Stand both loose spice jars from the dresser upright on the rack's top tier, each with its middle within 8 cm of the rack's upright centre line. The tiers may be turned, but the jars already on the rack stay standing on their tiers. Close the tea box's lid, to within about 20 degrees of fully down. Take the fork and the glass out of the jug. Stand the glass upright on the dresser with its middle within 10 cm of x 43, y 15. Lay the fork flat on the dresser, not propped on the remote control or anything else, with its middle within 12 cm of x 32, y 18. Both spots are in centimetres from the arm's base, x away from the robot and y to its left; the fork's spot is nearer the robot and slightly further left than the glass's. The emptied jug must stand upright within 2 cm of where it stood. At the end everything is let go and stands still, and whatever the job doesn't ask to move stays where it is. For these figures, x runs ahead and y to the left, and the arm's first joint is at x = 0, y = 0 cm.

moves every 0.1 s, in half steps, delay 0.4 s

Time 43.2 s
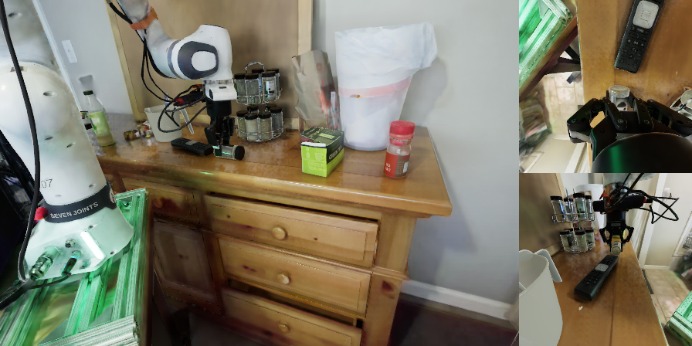C528 R461585447493600499540503592044e410439383

hold
hold
hold
hold
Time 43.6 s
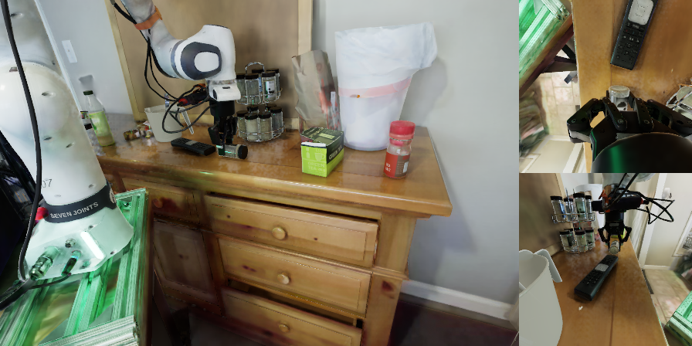C528 R463585448493600501539502592044e411439384

hold
hold
R497500497500500500521
R497500497500500500521
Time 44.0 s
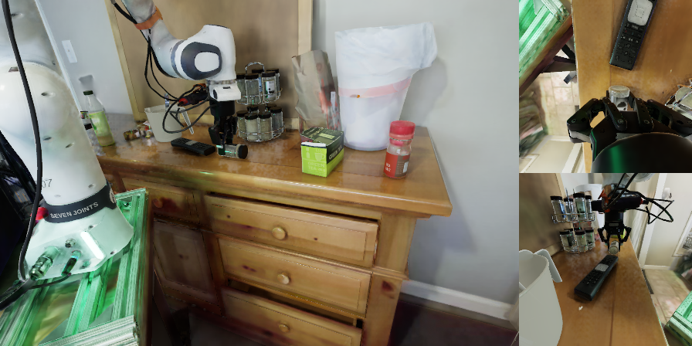C528 R463585448493600501539502592044e412439384

R497500497500500500521
R499500499500500500514
R500500497500500500505
hold
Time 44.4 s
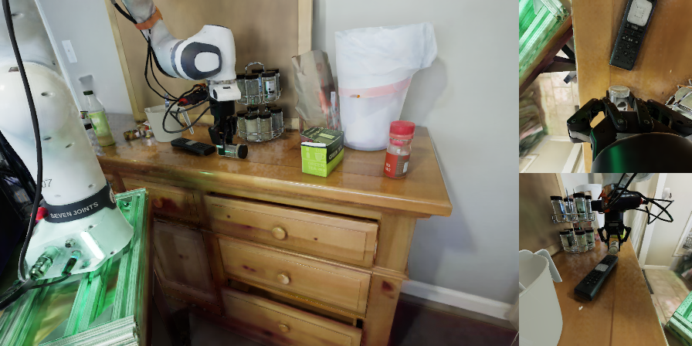C528 R463585449493600501539501592047e412439384

hold
hold
hold
hold
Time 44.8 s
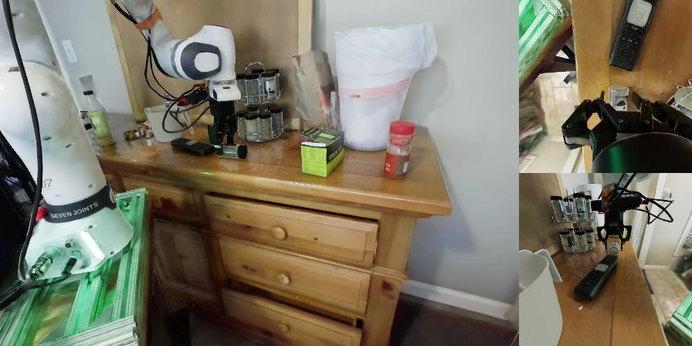C528 R463585449493600502539501592065e412439384

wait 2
R506500495504500510500
R513500491506500519500
R528500483515500537500
R539500478519500553500
R549498479523498563500
R554500485524498565500
R548502494522498559500
R540504499518498552500
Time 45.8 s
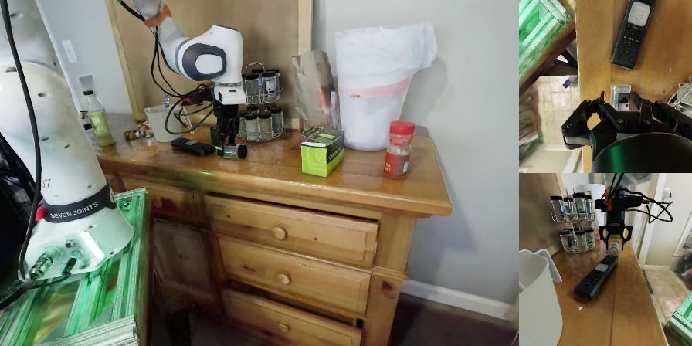C528 R464585446479597509539500592065e416440384

R527504505512496540500
R515502508509496530500
R507498510505498520500
R501494507501498513500
